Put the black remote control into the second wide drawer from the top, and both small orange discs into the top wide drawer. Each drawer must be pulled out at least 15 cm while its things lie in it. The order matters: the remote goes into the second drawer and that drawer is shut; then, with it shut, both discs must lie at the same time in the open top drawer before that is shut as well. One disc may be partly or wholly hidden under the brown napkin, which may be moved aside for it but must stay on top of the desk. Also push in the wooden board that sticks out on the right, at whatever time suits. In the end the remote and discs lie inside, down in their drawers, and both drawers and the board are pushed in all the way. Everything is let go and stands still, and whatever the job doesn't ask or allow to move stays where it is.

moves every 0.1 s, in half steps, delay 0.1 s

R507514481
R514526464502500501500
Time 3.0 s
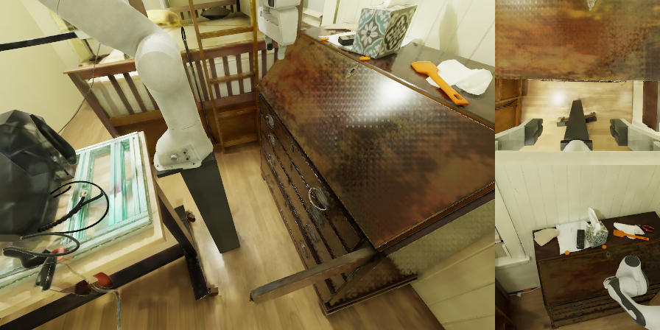C546 R518552418500600500528500404078e408466385

R526550432506500501500
R534574402506500501500
R541596378507498504500
R545608364507498504500
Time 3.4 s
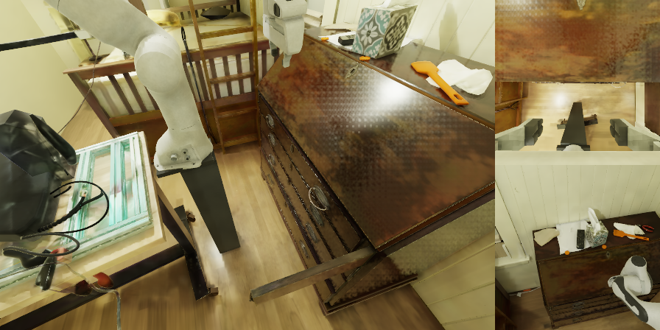C546 R523558407501600505526504404078e413465386

R549614362508498507500
R550616360508498507500
R553616359506498506500
R557614360506496506500
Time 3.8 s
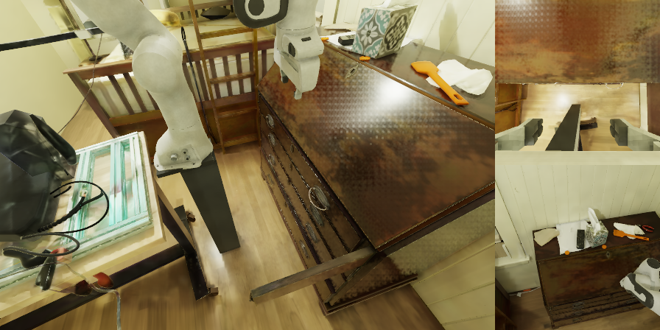C546 R529573387500599510526510404078e428461386

R560612359508498507500
R561612357507498509500
R554612353507498509500
R548614352507496509500
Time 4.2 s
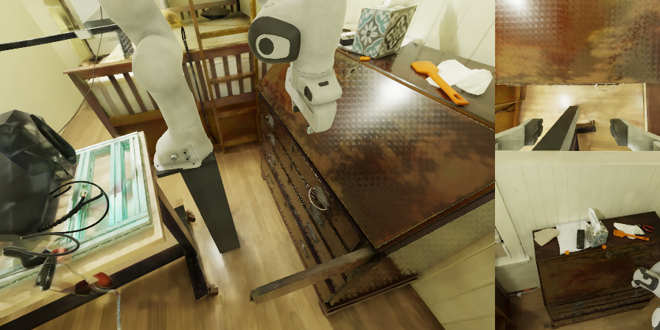C546 R535587367500599516525516405078e450461387

R530612346507496509500
R515610340508496507500
R493604338506496501492
R476596340505498496492
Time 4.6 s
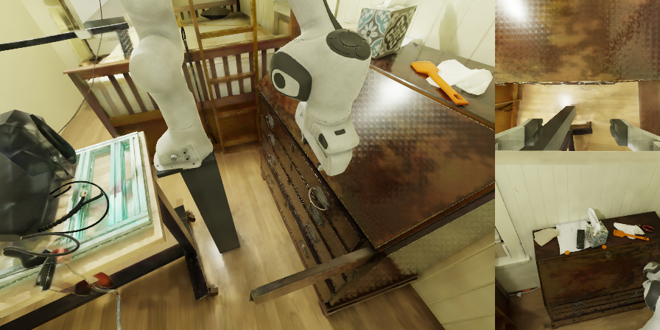C546 R538599348499598519525518405074e470466387

R456584346503498488489
R443576353499498481494
R426564361498500476483
R413556368496500475500
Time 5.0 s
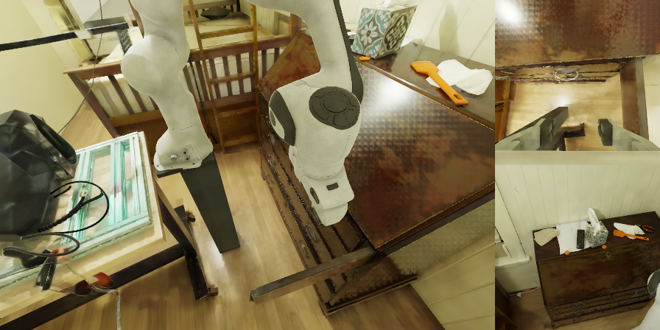C546 R528611322507598519526517405055e481474377

R406544380496500475485
R405536389495500476500
R400532390494500475486
R395530390494500475500
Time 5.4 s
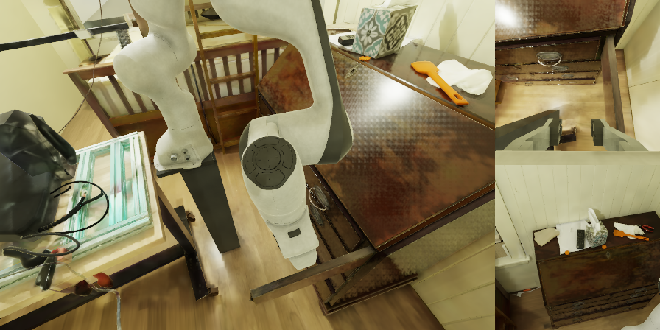C546 R514616306518597517526512404034e481477367

R387530388494500475485
R384532385495500474500
R393544391497500470484
R401554396497500466500
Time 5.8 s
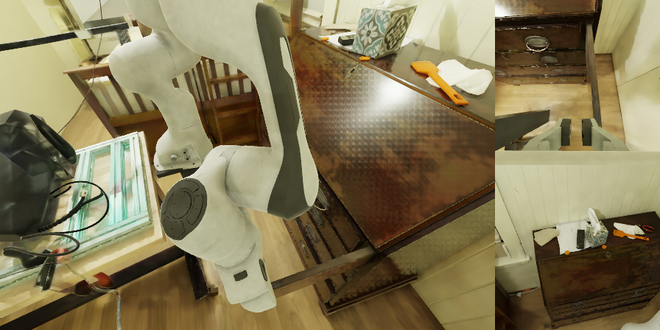C546 R496618289529595512526504404014e476480356

R430586417501498470494
R454614436503498476508
R487636462504496481500
R511646481505496484500
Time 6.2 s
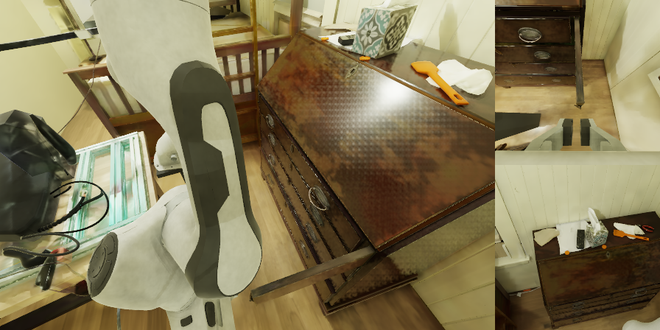C546 R482626277541591510525499403007e471488343

R521632492505496487500
R523610493505498487500
R517572491504498489500
R512540488502500489500
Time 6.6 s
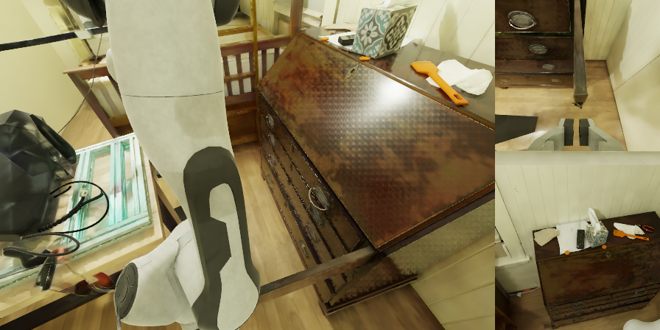C546 R484645277545588513527501404006e473501333

R507518488501500491500
R505508491500500493500
R505506496500500493500
R504506498501500494500
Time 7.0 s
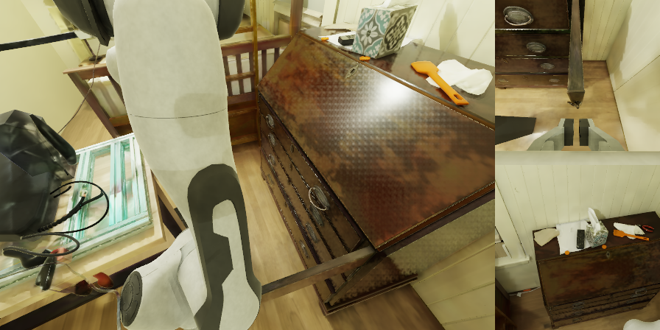C546 R484646276546588513527500404006e473504331

R503508499
R500508500
R500506500
hold
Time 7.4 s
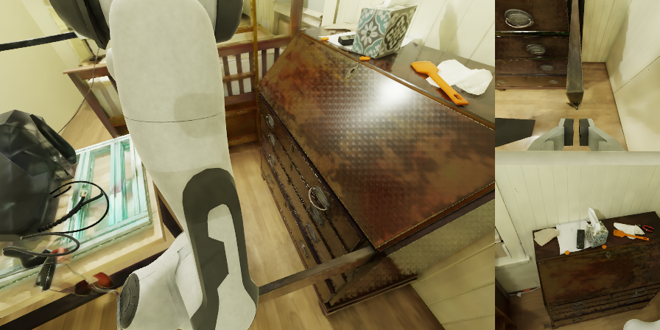C546 R484647276548587513526500404006e473504331

hold
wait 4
R511498504
R523498509
R532498512
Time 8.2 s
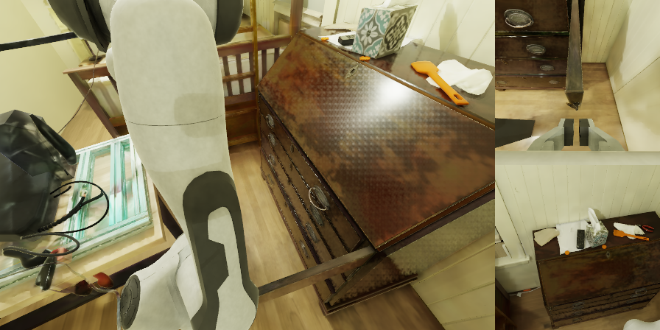C546 R486647276548586514527500404006e473505330

R539498513
R540498514
R539496513
R551496516500502500500
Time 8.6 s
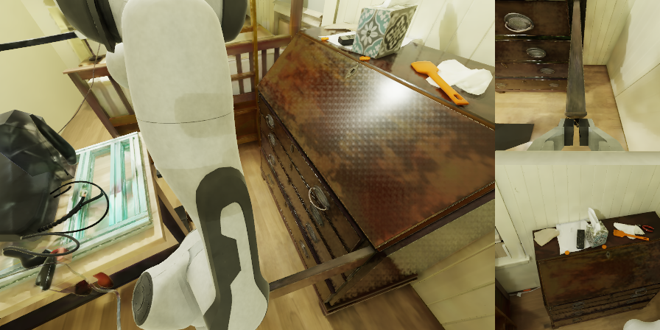C546 R490648277549586514528500404006e474505331

R571494521501502494500
R606492532504502486500
R632490540506502482500
R650488544507500476500
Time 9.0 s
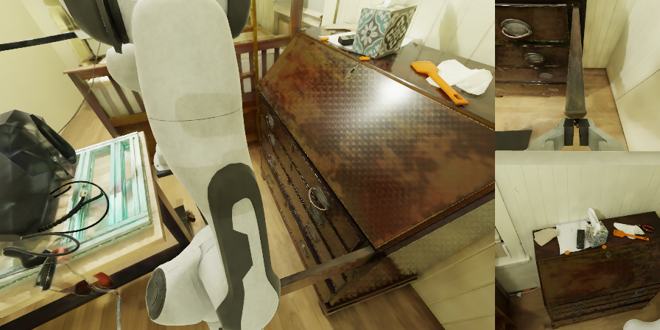C546 R500648280554583515526500404006e476505332

R660488548508500475500
R664486548509498473500
R664484548508498470500
R664484548509498468500
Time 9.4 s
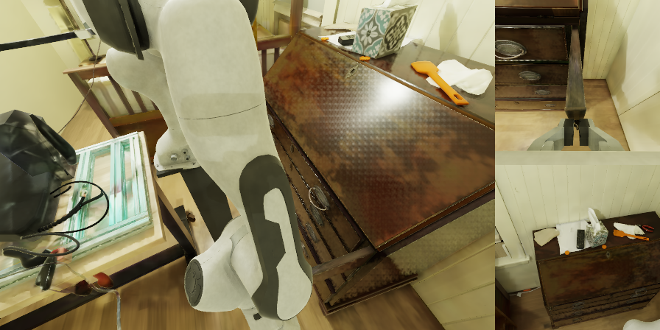C546 R521647286564575517526500403006e479507333

R664484548509498468500
R661484546509498468500
R656484546508498470500
R637484539508498475500
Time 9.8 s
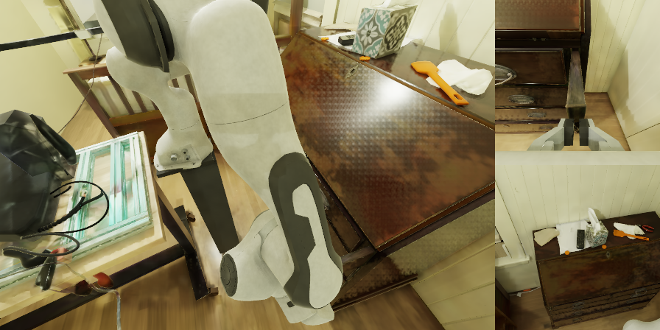C546 R541646292574565519525500403006e483510334

R620486533505498480500
R600486527504496486500
R588488524503498490500
R577488520501498494500
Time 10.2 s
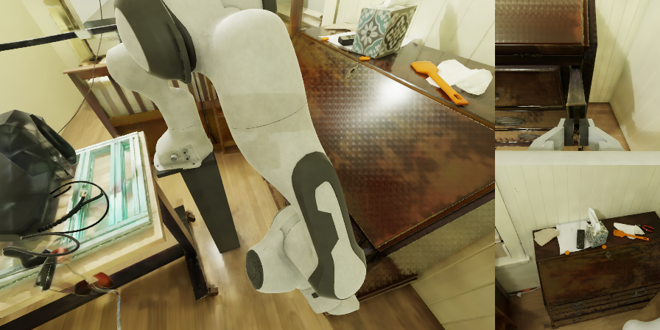C546 R553646296578560521526500403006e486513334

R567490516
R559490514
R553492513
R545492510
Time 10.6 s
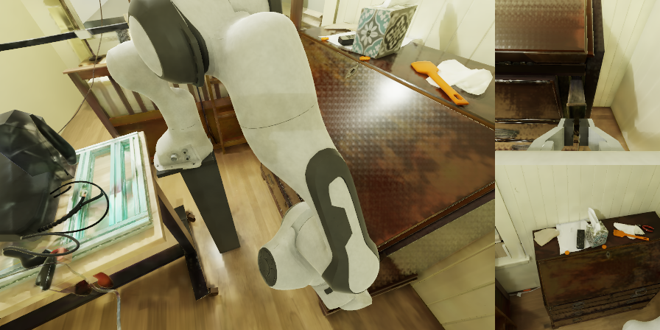C546 R560645298579558521527499404006e488515335

R541492510
R537492508
R535494507
R533494508
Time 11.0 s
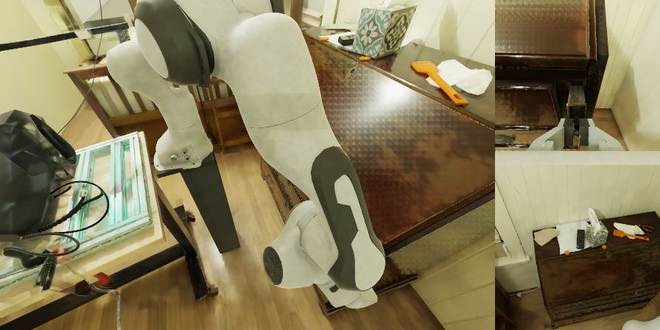C546 R563645299579557522528498404006e489515336

R533494508
R531494507
R531494507
R531494507
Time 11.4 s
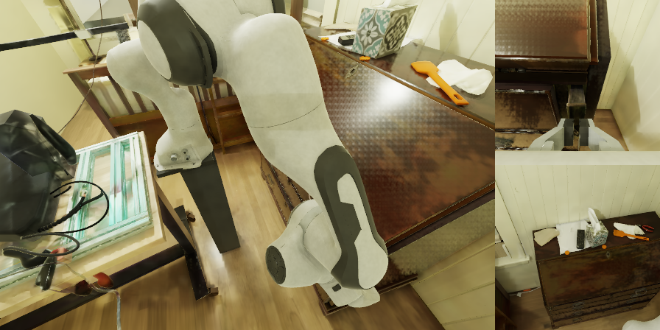C546 R564645299579557522528498404006e490516336

R531494507
R531494507
R531494507
R531494507
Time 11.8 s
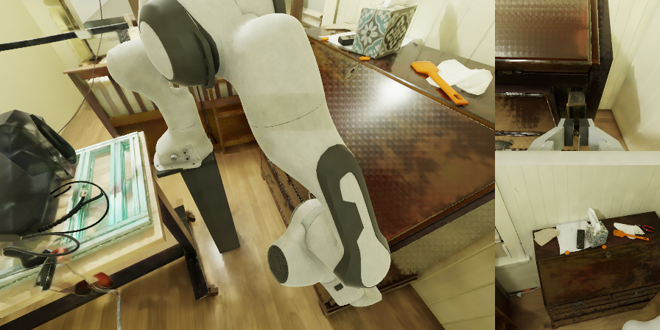C546 R565645299579557522528498404006e490516336

R531494507
R531494507
R531494507
R529494506
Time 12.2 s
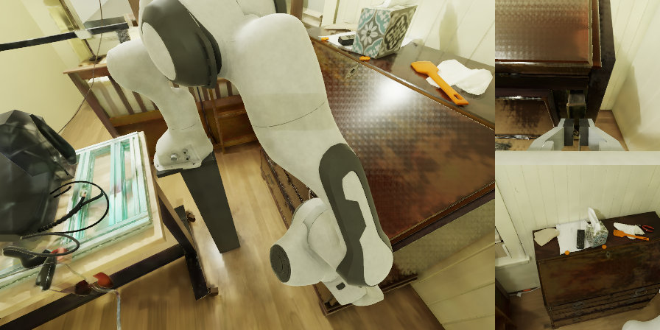C546 R566645300579557522528498404006e491516337

R527494505
R525494505
R523494504
R521494503
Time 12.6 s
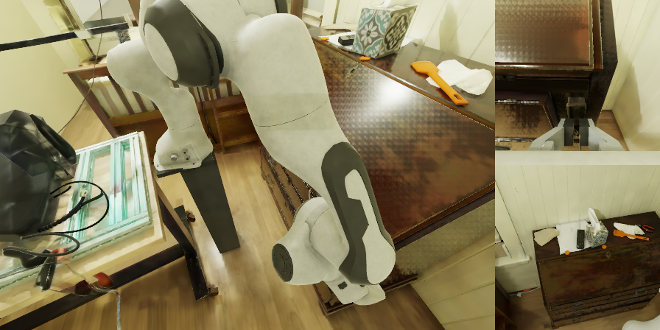C546 R567645300579557522527499404006e491516337

R515496502
R509496501
R509496501
R509496501
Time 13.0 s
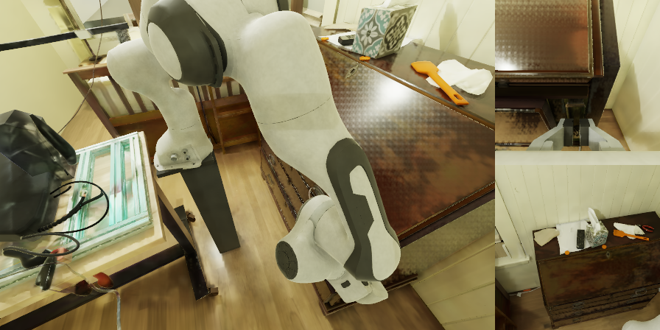C546 R569645300579558521526500404007e491516337

R509496501
R509496501
R509496501
R509496501
R509496501
R509496501
R509496501
R484496495
R460498488
R421504493
R379512496
R361534523
R357550550
R380574585
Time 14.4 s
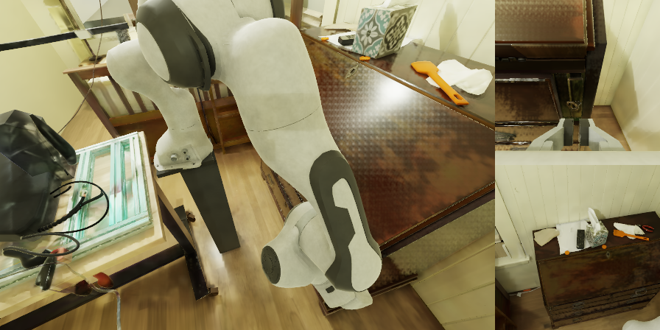C546 R556650299579559520525500403007e489517335

R404592608
R423610627499494497500
R432620636499494497500
R437618644
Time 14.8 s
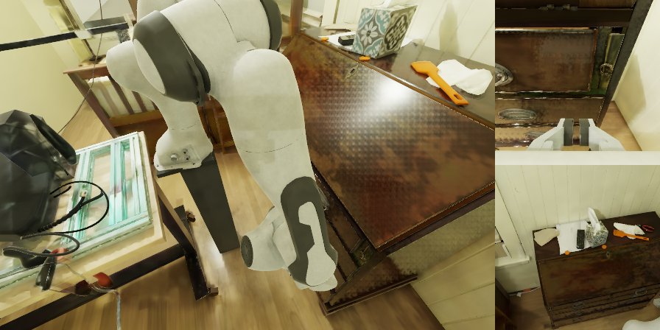C546 R547661312579558520525501403007e488521333

R442614647
R448598652497496498514
R453586658497496498514
R460566651497496498516
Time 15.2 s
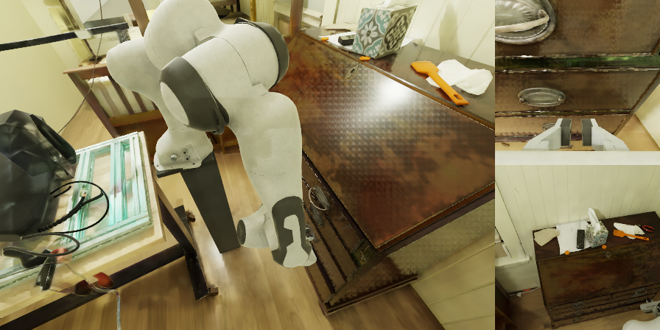C546 R542680336579558521525502403022e492534334

R465550639497496498506
R467534611497496498509
R470522587495496497500
R472508551495496497500e519506518
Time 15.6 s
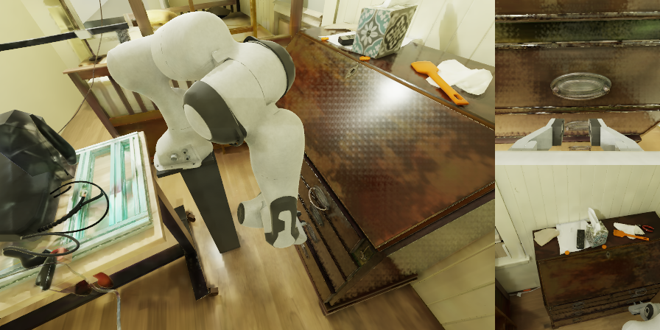C546 R540688355578558522525502403030e496541337

R473500526495498497500e513498513
R472496512495498497500
R471494506495496497500
R470494503
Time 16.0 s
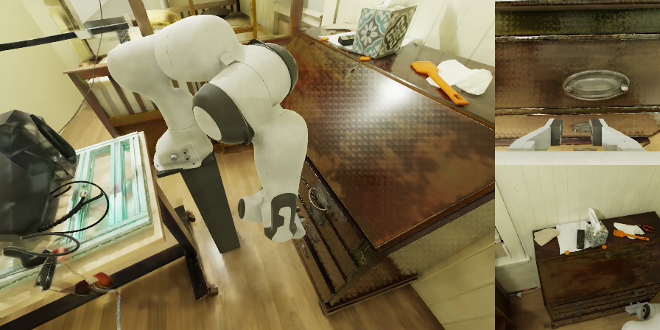C546 R541688357579558522525502403030e498542338

R467494504
R472494504
R480492507
R492492505
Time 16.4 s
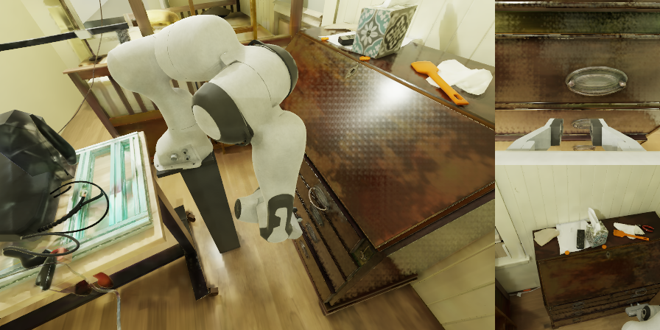C546 R537689358579557521526500403030e498542338

R501490503
R505492499
R505494499
R503496499
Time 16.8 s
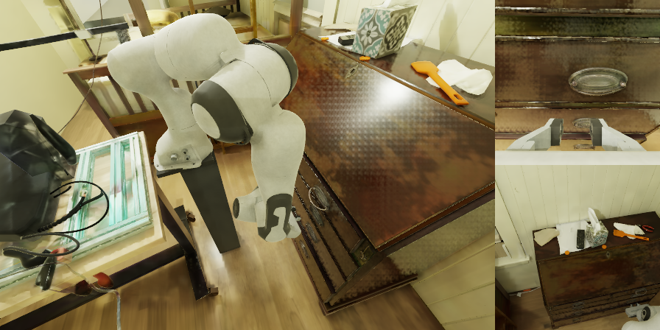C546 R537688358579557521527499404030e498542338

hold
hold
R499504502
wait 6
R518500508
R535498516
R556494523
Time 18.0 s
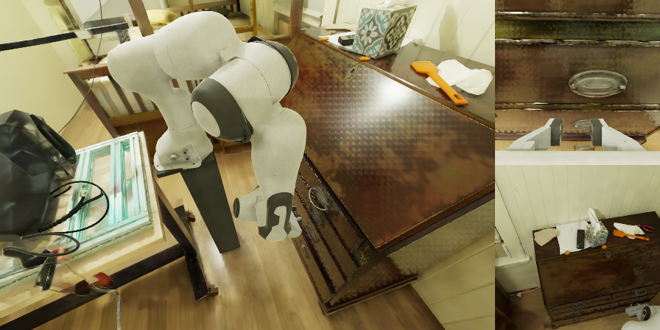C546 R538687359579557522527499404030e499541339

R568492526e542492548
R567496521e546490552
R558498516
R543500506499504506500
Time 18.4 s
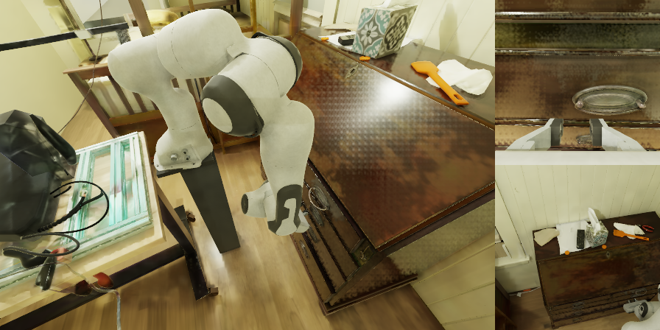C546 R546686363580556523528500404030e502540342

R529502494497504505500
R519502488498506503500
R515502486498506503500e514498520
R512502488498506503500e516498521
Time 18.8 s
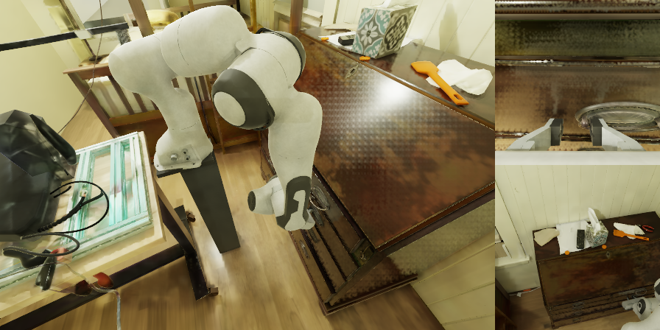C546 R550686365579556524529500404030e505540347

R509504489498506503500
R510502492499504502493
R508500491499504502493
R508500491497504501491
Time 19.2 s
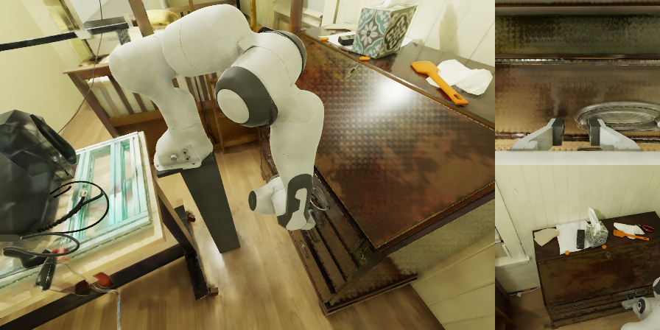C546 R551686364579557523528500404018e506540348

R508500495
R508500495499504502492
R506500497e512498519
R506500497500502500495e511498516
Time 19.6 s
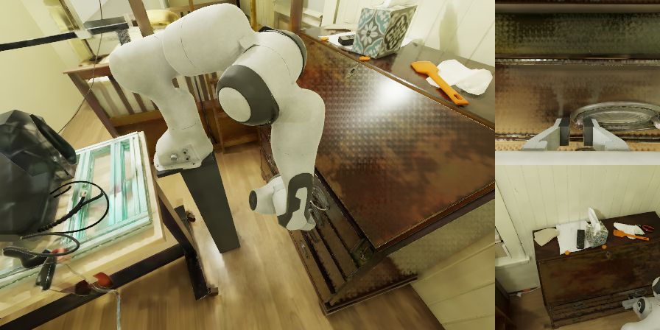C546 R551686364578558522527500404014e507540349

R505498499500500500495
R504498500501500498490
R504498500499500497490
R504498500500500496490
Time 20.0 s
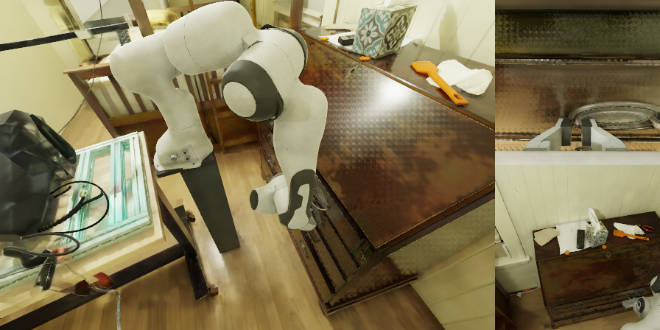C546 R551686364578559522527500404011e508539351

R504498500
R504498500
hold
hold
hold
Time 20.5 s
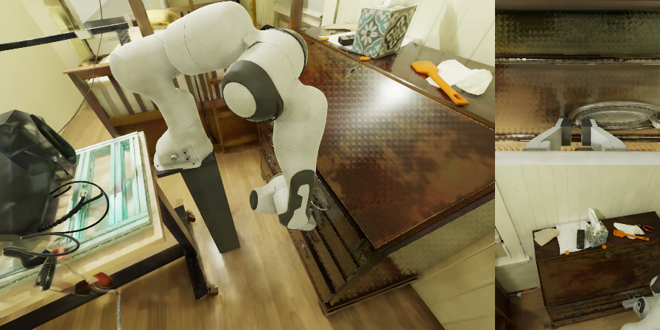C546 R551686364578558522527500404011e508539351

hold
hold
R481498493499500502490
R460500488498500503490
R424500479498500508490
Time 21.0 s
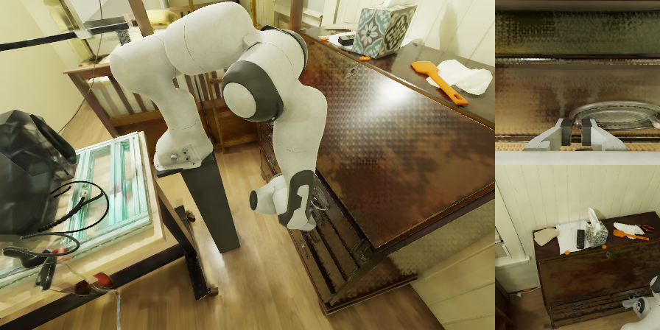C546 R551686364579558522527500404011e508539351

R388500469496500511490
R352500460495500516490e484476479
R327500452495498520490e484474476
R314500449494498522490
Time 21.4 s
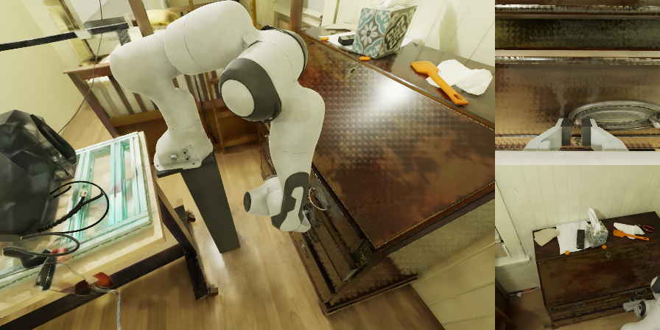C546 R542686361578558521526500404011e507538350

R313500448493500524490
R316502450493500524490
R320502450494500522490e480494474
R324502452494500522490e482500475
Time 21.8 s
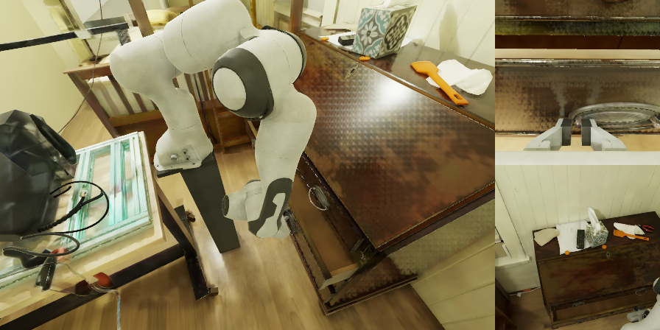C546 R520686355574565520527500404010e505537347

R326502453494500522490
R338502456495500520490
R348502459494500518491
R372502464495500516491e487516483
